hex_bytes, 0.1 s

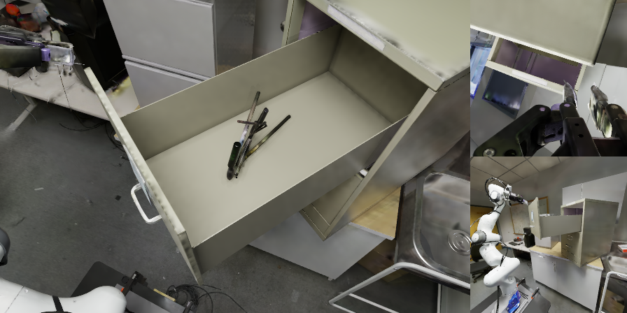R -268 317 409, 87 39 30, -43 31 85, 21. Camera 1104, 1 83 56, 100 -1 0

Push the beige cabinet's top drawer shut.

8928068127C582F82CE0D
